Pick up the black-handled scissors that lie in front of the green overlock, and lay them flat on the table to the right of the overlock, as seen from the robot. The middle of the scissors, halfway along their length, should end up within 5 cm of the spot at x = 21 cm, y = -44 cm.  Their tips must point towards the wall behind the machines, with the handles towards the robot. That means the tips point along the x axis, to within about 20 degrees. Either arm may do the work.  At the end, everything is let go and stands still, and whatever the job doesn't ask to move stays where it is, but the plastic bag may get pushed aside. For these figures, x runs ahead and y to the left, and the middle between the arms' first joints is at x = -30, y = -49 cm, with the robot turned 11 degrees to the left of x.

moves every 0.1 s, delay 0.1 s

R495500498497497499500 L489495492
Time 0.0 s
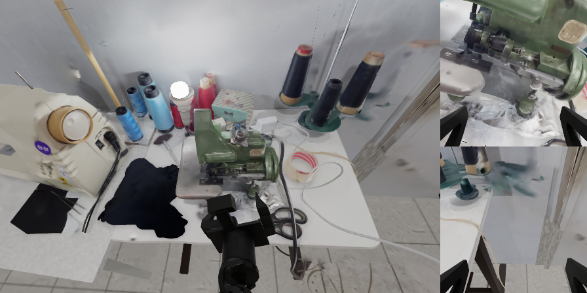C552 R620605296502533594600503497089e609598138 L502609298504538593595470508089e519596141

R493499496494494498500 L475494484
R490498495493492497500 L465492482e461497482
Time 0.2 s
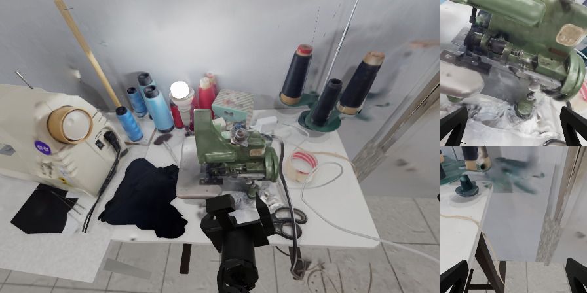C552 R618607295499538592600502500089e611598138 L499606296505536593595468507089e517595139

R490496496493491497500 L463495484e452497483
R489496496492491497500 L462493486e453497486
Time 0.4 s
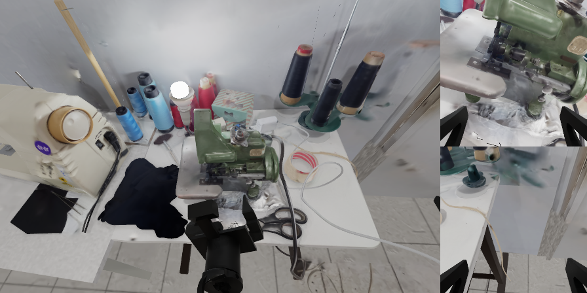C552 R616607294494543590600500507089e615598138 L494605294505537593594467508089e511595137

R495496499496495498500 L471496490498500503500
R494495499496494498500 L475498494
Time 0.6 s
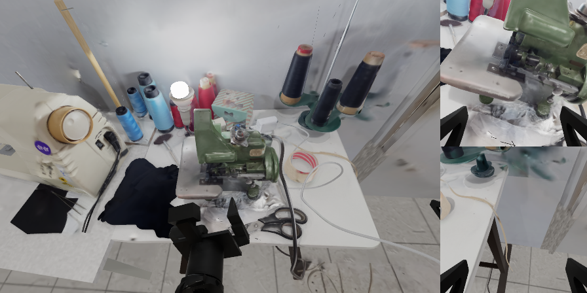C552 R614606294490547588599499511089e618598139 L484603292502537593595471510089e504594135

R490497497494492497500 L475497496
R486496496493490497500 L461493495e470498498
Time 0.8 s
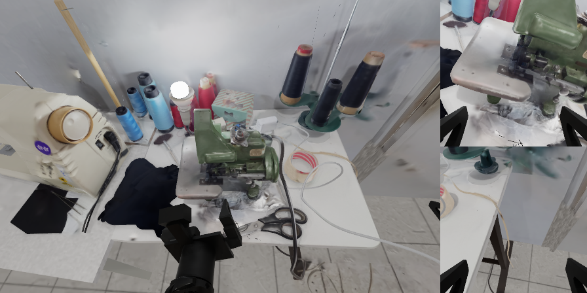C552 R611607293486552584599499517089e622598141 L483602291505537593594468508089e501594135

R496495499497495497500 L472496496e474498497
R491496498495492497500 L479498497
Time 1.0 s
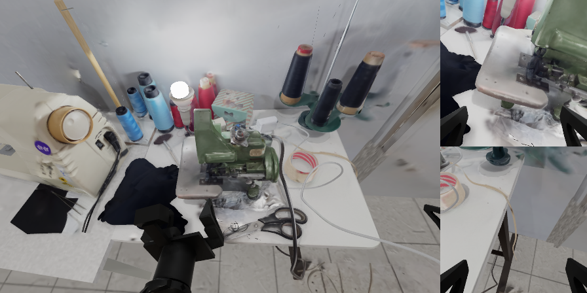C552 R609606293483555582598497522089e626599143 L475600291503537593595470509089e497594135

R481498494490488496500e536500521 L476498496
R474495494490484495500 L478500496
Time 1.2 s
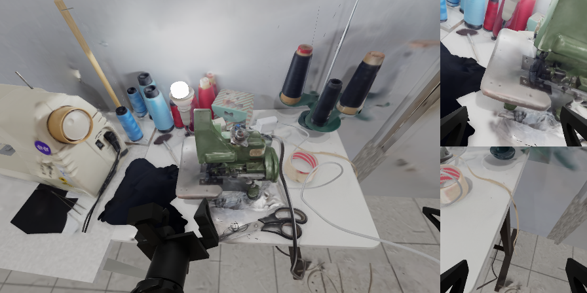C552 R604608290477562575595499530089e632599146 L473598291505537593595469507089e494594135

R479491497492484494500 L488502498
R475495494490482493500e645448584 L500504499
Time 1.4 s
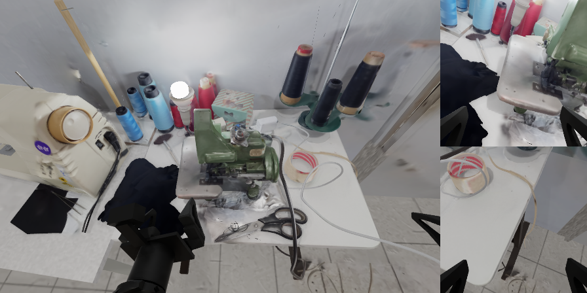C552 R600606291473563572593499536089e641597150 L469598291503537593595471509089e492594135

R468499489487478491500e649435606 L499504499
R456500484485473489493e644425625 L497505499
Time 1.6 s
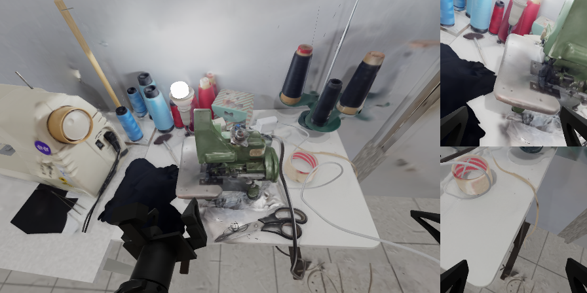C552 R595605291468565569590500543088e654595157 L470598291504537593595470508089e492594135

R454501482484469486493e636416641 L497503499
R452504480485467484492e622411649 L498502499e494498497
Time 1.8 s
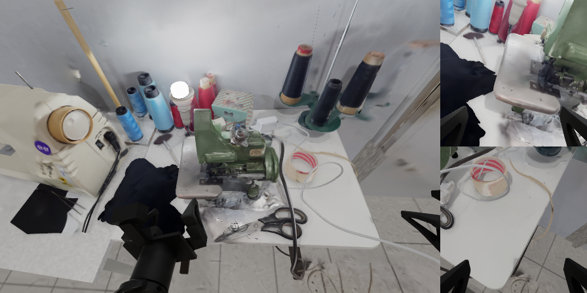C552 R588603291462565565586500550081e663592166 L470598291504538593595470508089e492594135

R452507477485465482495e607407655 L499502499e494498497
R463510478486469481500e595406645 L499501499
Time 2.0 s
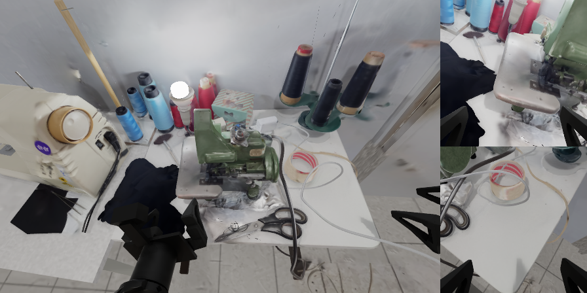C552 R582602291458566562583500556077e667590173 L470598290504538592595470508089e492594135

R461512476487467480495e581406648
R458514475487464478495e568403654
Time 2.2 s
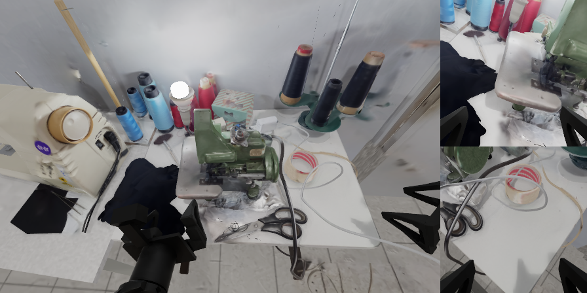C552 R577601290454567558578500562075e672587181 L470599290504538592595470508089e491594135

R465515477488467478500e561401647
R461515476489464477500e549399653
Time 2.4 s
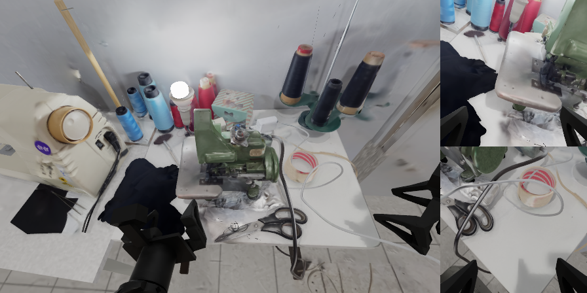C552 R571600289451569554574500568072e676584188 L470598290504538592595470509089e491594135

R457516476490462476500e537396660
R463516478491464476500e531395654
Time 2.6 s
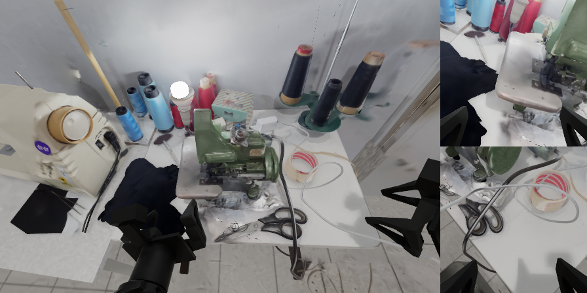C552 R566600288448570549569499573072e678582196 L469598290503538592595470509089e491594135

R457516477491461476491e519391661
R452516477491458475491e507385668
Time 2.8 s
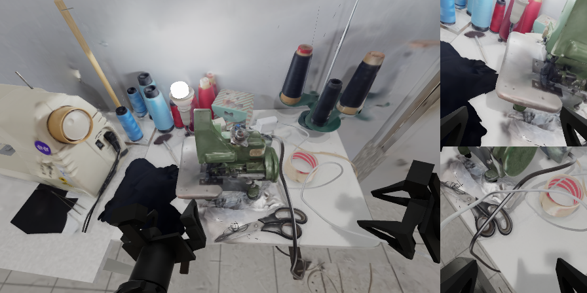C552 R562600287446571545564499577067e679579203 L469598290503538592595470509089e491594135

R457516480492460475495e502385661
R451516479493457474495e489383665
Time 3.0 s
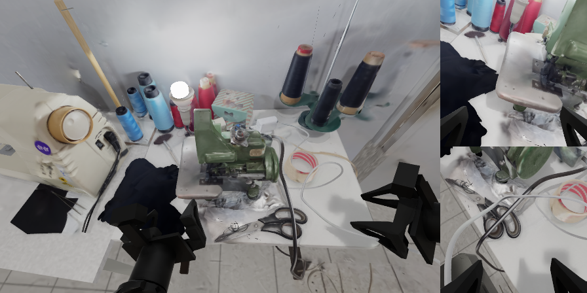C552 R556600285444573540557499582061e679576211 L469598290503538592595470509089e491594135

R446515479493454473500e476380669
R450515481494456474500e472380662 Le495498498
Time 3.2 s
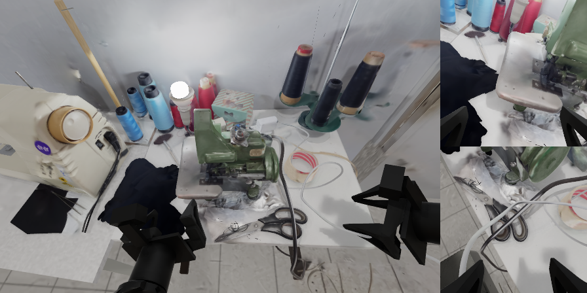C552 R554600285444574537553498585057e679574216 L469598290503538592595470509089e491593135

R445515482495453473500e458377664 Le494498498
R438515481495450473500e444375666
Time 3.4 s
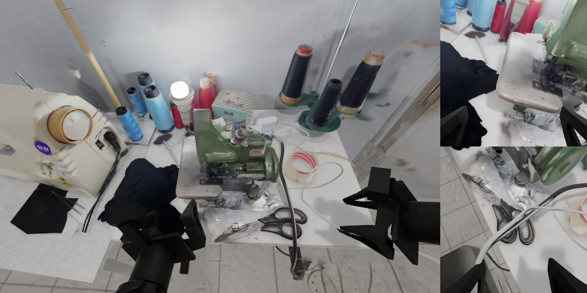C552 R549600283442575532547499588057e678571223 L469598290503538592595470509089e490593135

R444515484496452473500e442377656
R440519488497450472491e429376655
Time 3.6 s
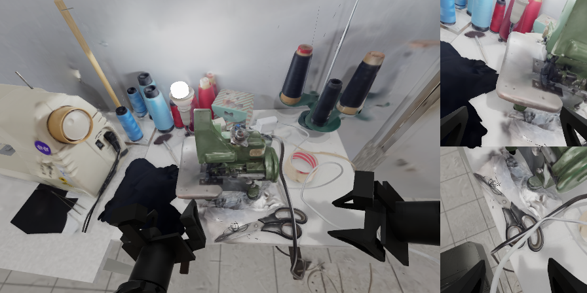C552 R544600282441577526540499592057e676568231 L469598290503538592595471509089e489593134

R435523491498448472491e415377652
R439524494498451473500e413381642
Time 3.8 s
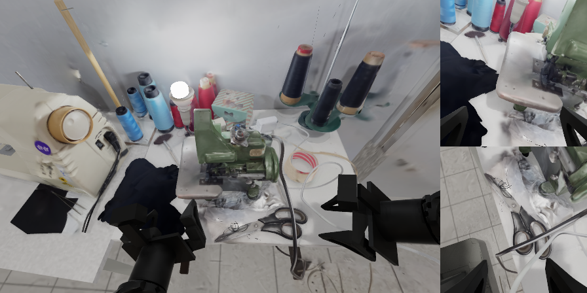C552 R539601281441578520532499595047e674564238 L469598290503538592595471509089e489593134

R439532501499451473500e405387633
R440541508501452473500e398395623
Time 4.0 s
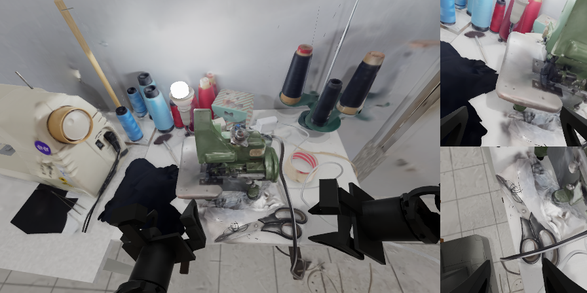C552 R533602279441580513522501597047e670560246 L469598290503538592595470509089e489593134

R441548515502453473500e392405612
R447555523503457475500e394420596
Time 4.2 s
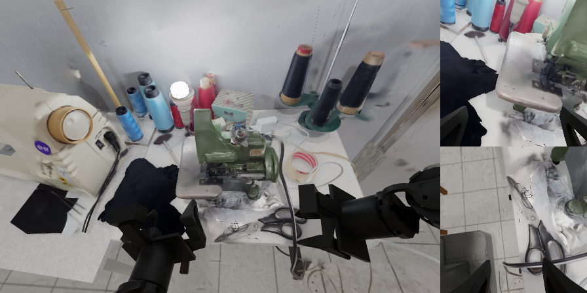C552 R528605279443582506512501599047e664556254 L469598290503538592595470509089e489593134

R454558529504462477500e400435579
R462555533505468480500e410451562
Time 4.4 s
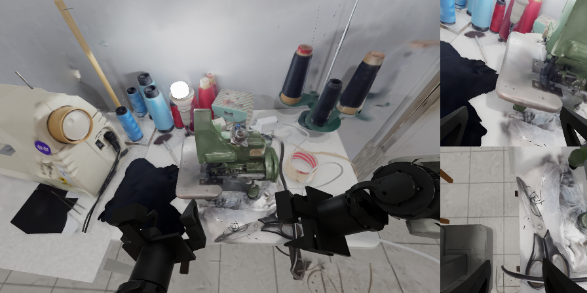C552 R522610280448585498499501600047e656550263 L469598290503538592595470509089e489593134

R470548533505474483500e424467544
R478536529504481487500e442483527
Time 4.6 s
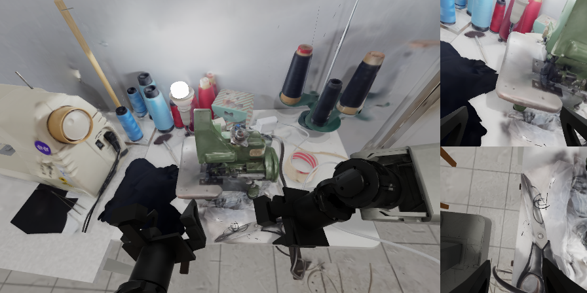C552 R518618283455589493486501599047e646546270 L469598290503538592595470509089e489593134

R482525522503488492500e459497513
R486513513502495497500
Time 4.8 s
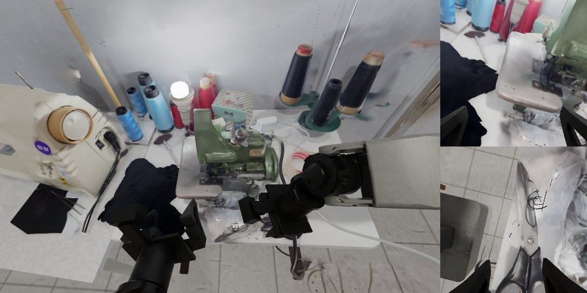C552 R516624290464593492476499597047e639544273 L469598290503538592595470509089e489593134

R491507501
R495505501499499501500e497515494
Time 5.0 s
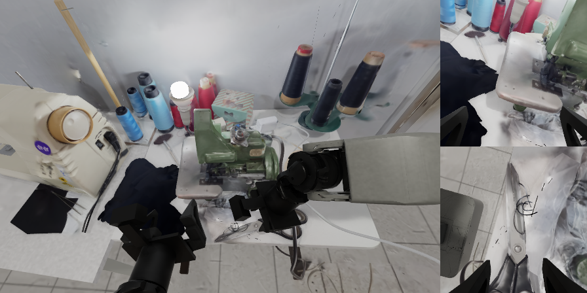C552 R514625290464593492475499597047e635545274 L469598290503538592595470509089e489593134

R495506502e497518492
R495507498498499501500
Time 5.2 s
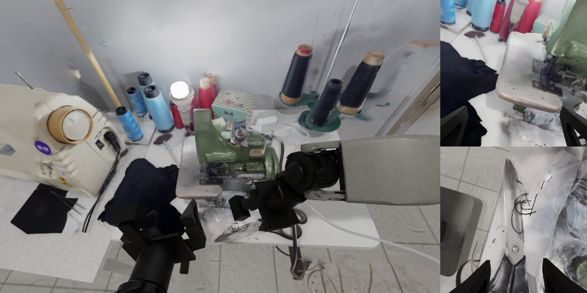C552 R513627291463593492474498597047e635547273 L469598290503538592595470509089e489593134

R496506499
R496502502e497512494
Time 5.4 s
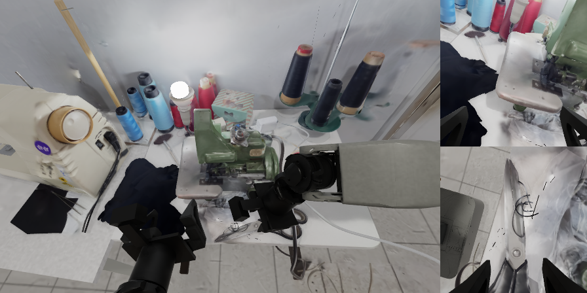C552 R514629291464593491474500597047e634549272 L469598290503538592595470509089e489593134

R495498500e498512494
R496499496 Le495499498
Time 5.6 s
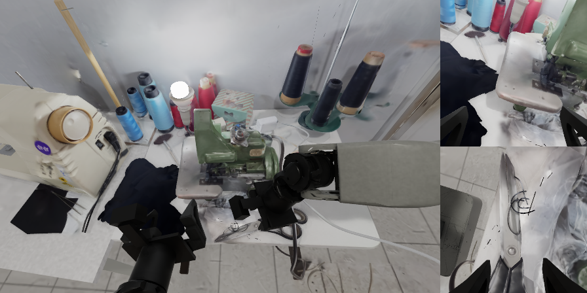C552 R513628293463593492473498596047e634551272 L469598290503538592595470509089e489593134

R499501495 Le495499498
R498498498
